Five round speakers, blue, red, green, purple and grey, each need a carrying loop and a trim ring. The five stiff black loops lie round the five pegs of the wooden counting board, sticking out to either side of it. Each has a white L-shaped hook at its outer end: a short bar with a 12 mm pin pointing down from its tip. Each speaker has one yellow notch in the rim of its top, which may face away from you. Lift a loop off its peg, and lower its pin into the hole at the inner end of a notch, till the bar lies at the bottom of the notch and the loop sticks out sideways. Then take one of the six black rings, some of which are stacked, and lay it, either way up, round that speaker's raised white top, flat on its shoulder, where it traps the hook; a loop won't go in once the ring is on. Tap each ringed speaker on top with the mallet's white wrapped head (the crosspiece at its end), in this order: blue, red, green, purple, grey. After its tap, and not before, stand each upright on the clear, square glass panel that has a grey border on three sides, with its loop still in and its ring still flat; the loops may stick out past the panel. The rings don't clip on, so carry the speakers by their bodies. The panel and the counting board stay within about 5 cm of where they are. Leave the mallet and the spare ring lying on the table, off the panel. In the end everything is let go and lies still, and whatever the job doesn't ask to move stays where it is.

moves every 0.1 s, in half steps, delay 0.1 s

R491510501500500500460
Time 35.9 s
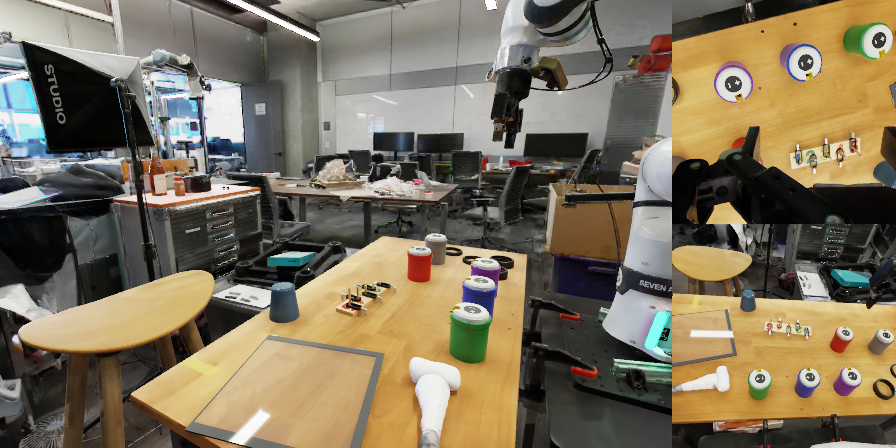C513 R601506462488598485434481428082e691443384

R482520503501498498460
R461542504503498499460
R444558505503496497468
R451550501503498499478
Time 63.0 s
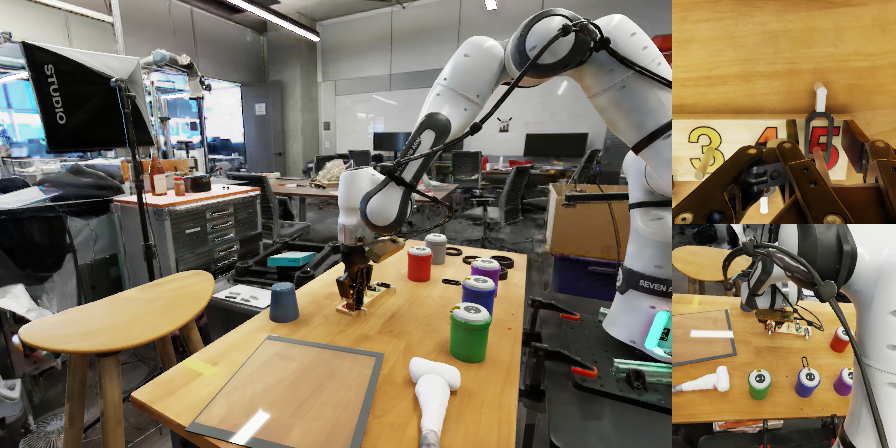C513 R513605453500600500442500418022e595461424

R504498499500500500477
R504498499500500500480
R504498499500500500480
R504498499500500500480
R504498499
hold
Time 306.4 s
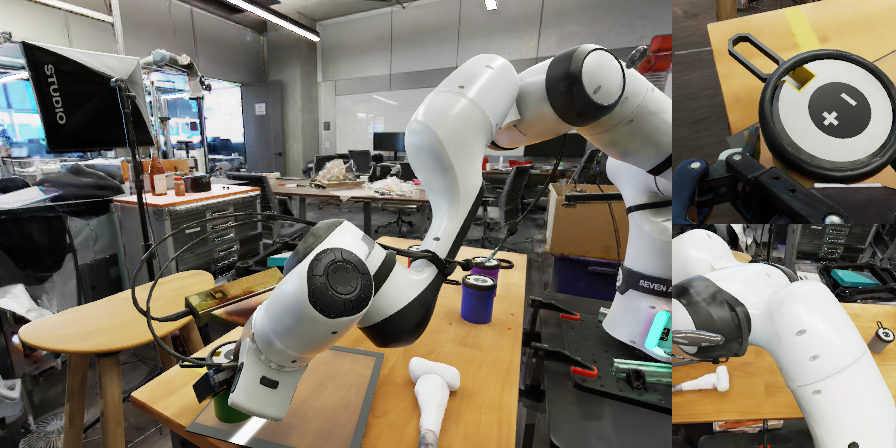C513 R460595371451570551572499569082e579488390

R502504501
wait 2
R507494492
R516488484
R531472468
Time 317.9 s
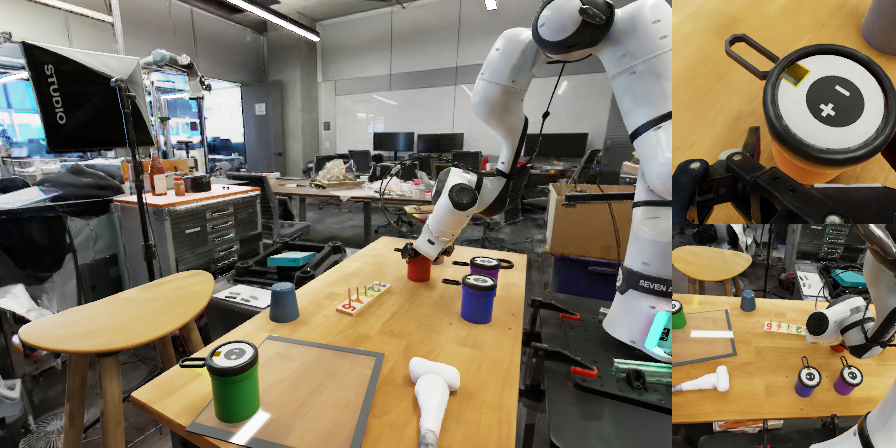C513 R566594508491571570599500512082e616448436

R499506508
R499506504
R499504502
hold
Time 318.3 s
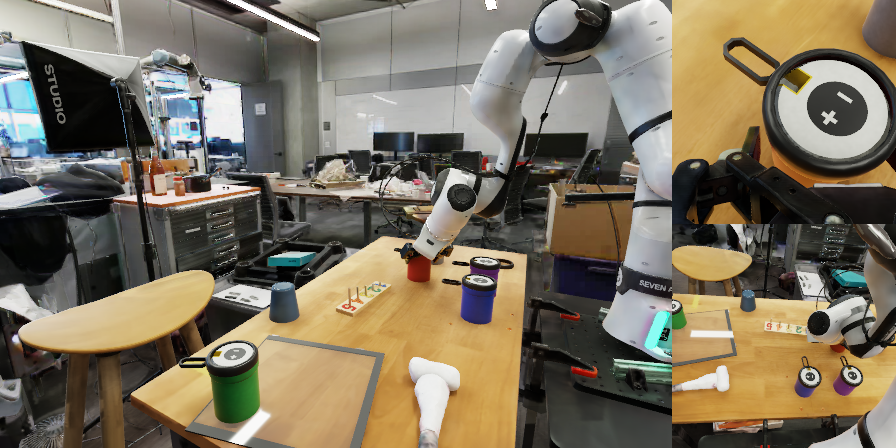C513 R566595509491571570599500513082e616449436

hold
hold
hold
hold
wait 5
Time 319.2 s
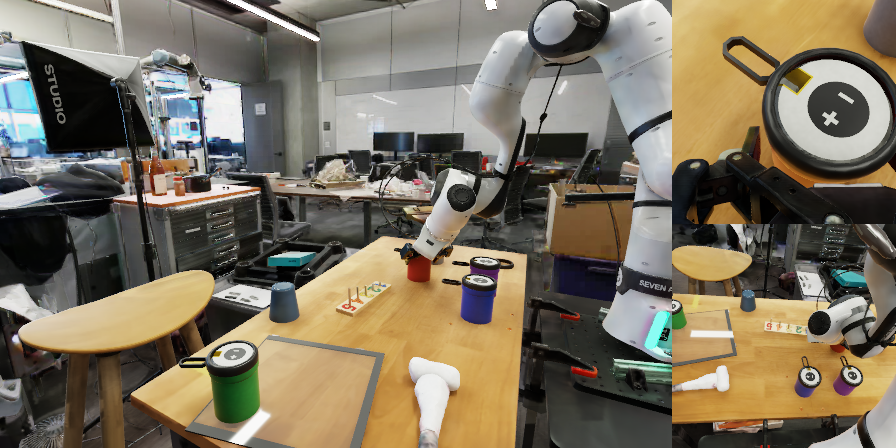C513 R566595509491571570599500513082e616449437

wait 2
R500502500
R499504502
R501506504
R501508504
R501508504
R499506502
R499504502
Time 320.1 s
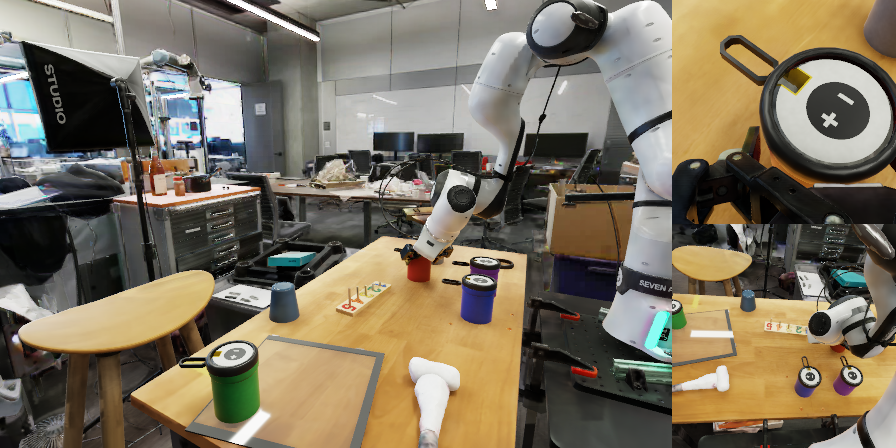C513 R566596510491571570599499513082e615449437

hold
hold
hold
R500500500502502501460
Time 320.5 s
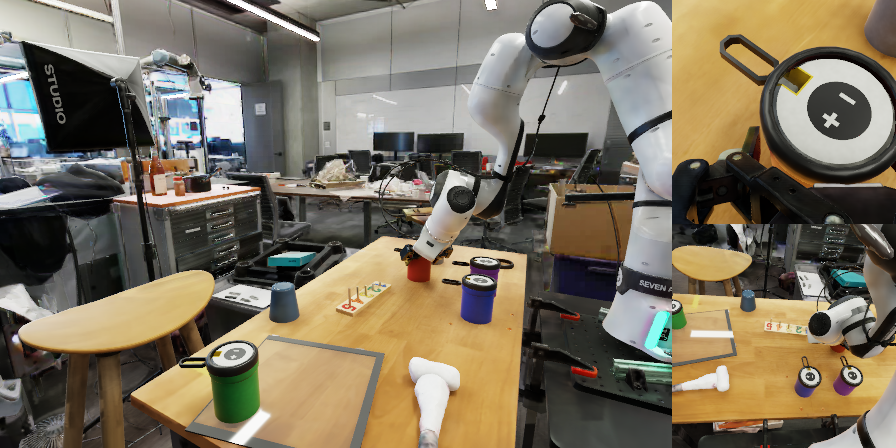C513 R566596510491571570599499513082e615450437

R500500500502502501460
R500500500500500500460
R500500500500500500460
R500500500500500500460
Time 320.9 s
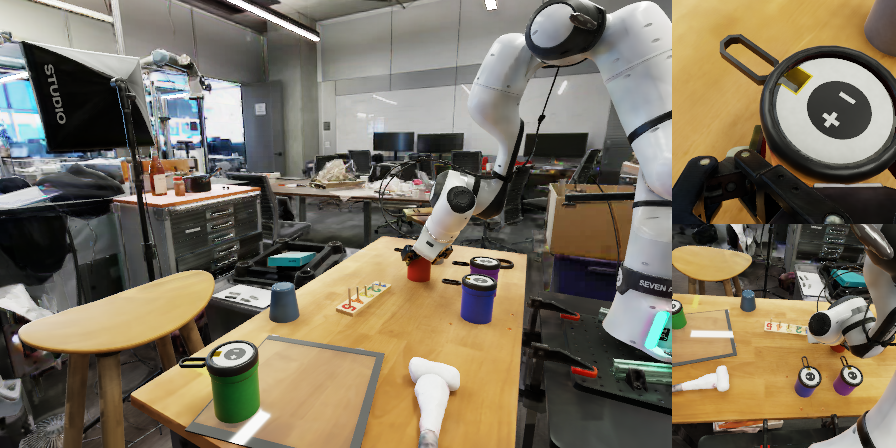C513 R566596510491571570599500513075e615450437

R500500500500500500460
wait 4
R500486500
R500474500
R496448492500504500490
R493422483500510500490
R482416459502524501490
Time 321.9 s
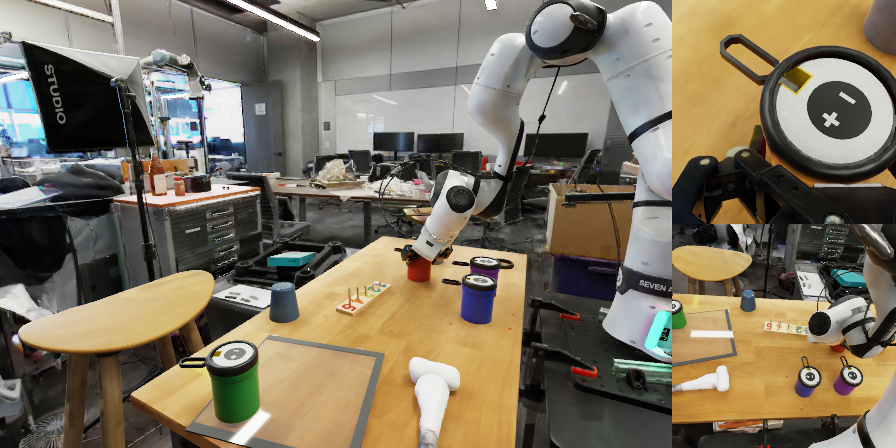C513 R565594509494572569600500508075e615448435

R471420432503536499490
R480436437505528497490
R484452426506532495490
R491464424504538495490
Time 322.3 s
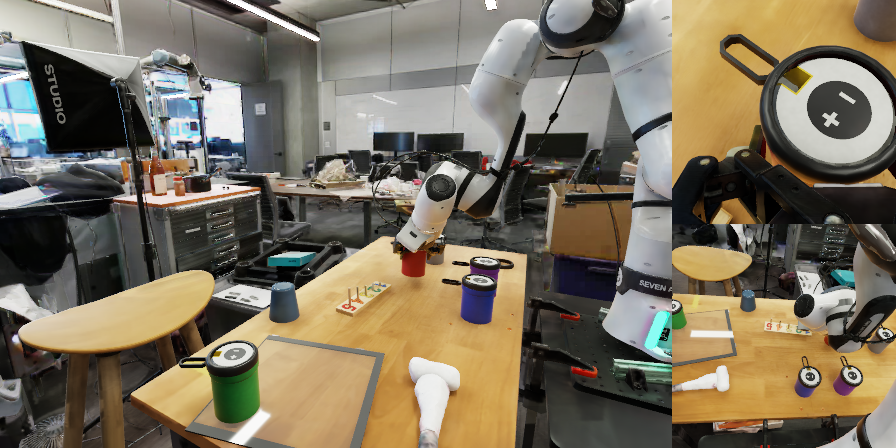C513 R559589500505572569600502490075e615446430

R501468444504532493490
R492468439504534493490
R484468436504540495490
R485470453502532494490
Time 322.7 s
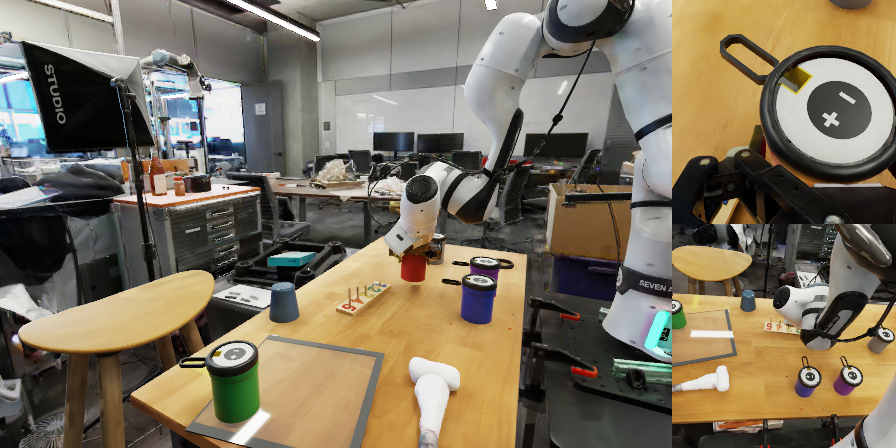C513 R558588491517572567596502473075e613447427

R475474446502534494490
R474480437502540492490
R482482452502534492490
R474486442502538492490
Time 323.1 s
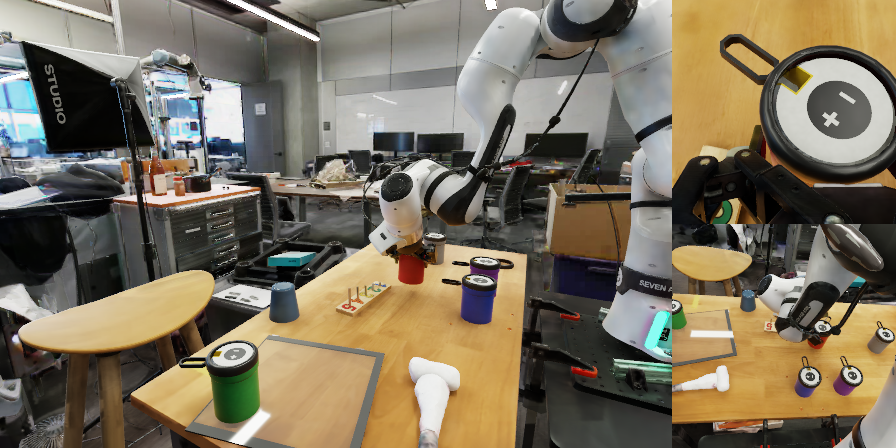C513 R554587482529572563590502457075e609448424

R473486433502544494490
R481486448502536494490
R474486437502538494490
R474486429502544494490
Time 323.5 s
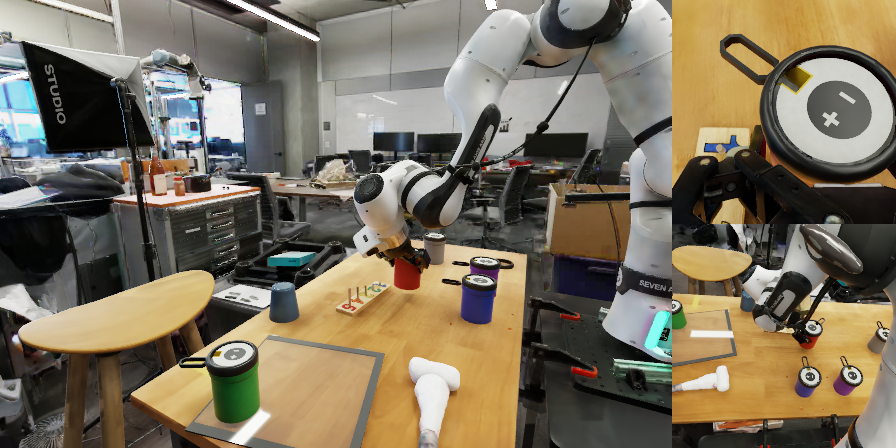C513 R549587472541572556579502439075e603453423

R483484442500536494490
R475484433500540494490
R474484424500546494490
R480484437500538494490
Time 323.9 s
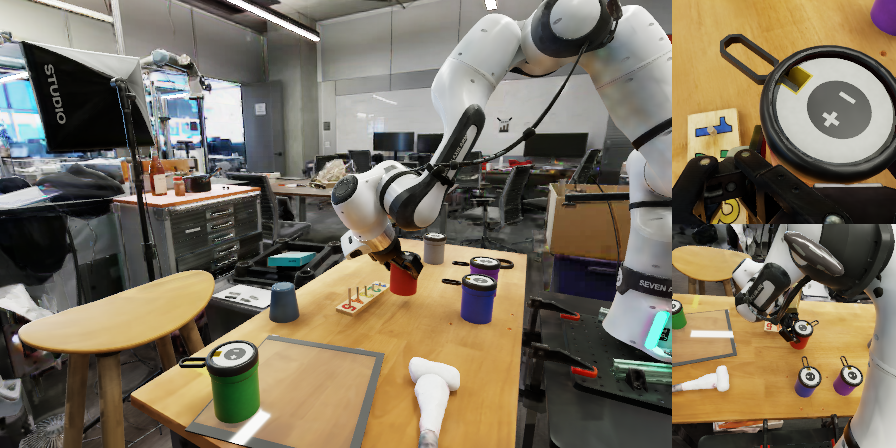C513 R545587463551572547566502425075e598457422

R474484429498540493490
R473484420498544493490
R481482433498536493490
R475482425498540493490
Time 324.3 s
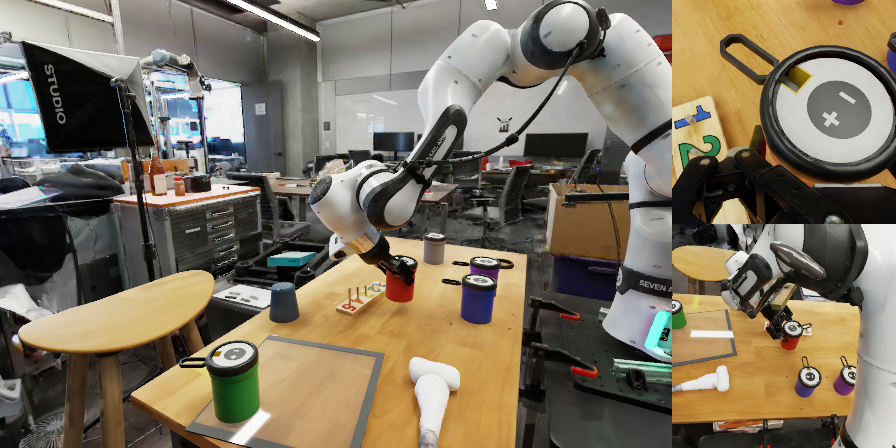C513 R541588455558572537552502415075e594462421

R474482416498546493490
R480482431496536492490
R474482423496538492490
R471482413496544492490
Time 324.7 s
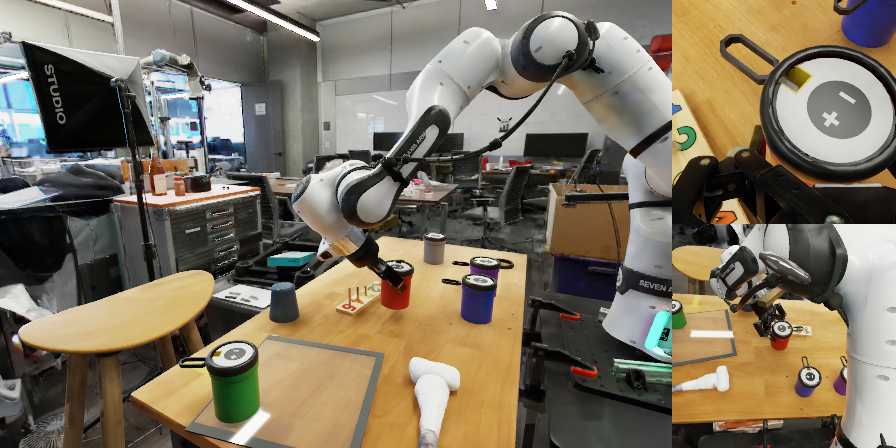C513 R537588447563573526536503407075e590467421

R479480428496536492490
R473480420494540492490
R471480413494544492490
R479478426494536492490
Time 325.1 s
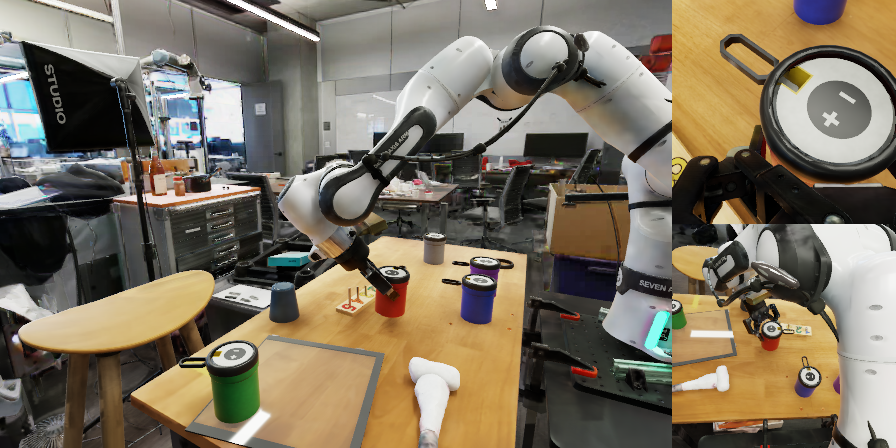C513 R532588436568573511513502401075e586473421

R473478420494538492490
R471478411494544492490
R478476424494536494490
R474476416494538494490
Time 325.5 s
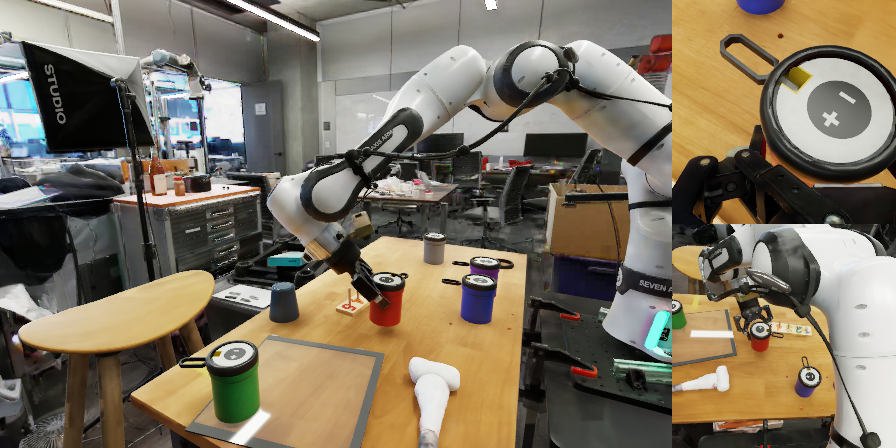C513 R528589427568573497494502400075e583477421

R472474409494542494490
R479472422494534494490
R476472417494538494490
R472472409492542493490
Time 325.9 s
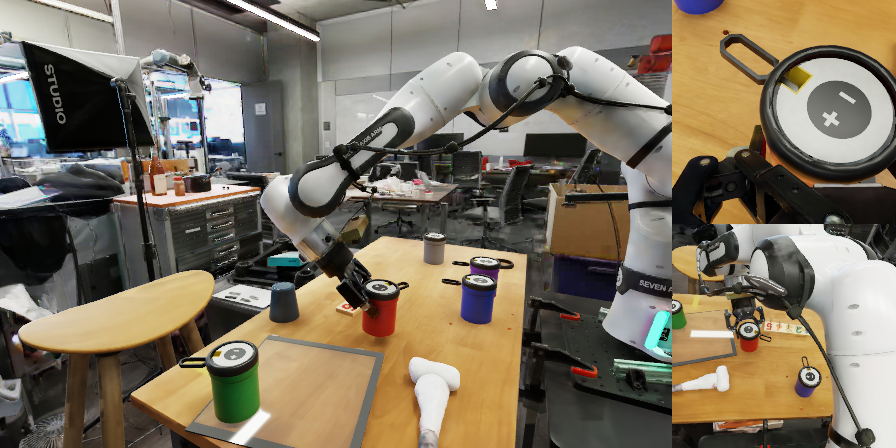C513 R524589417566573484474502403075e582480421

R479472422492534493490
R474472416492536493490
R470472409492542493490
R476472423491534495490
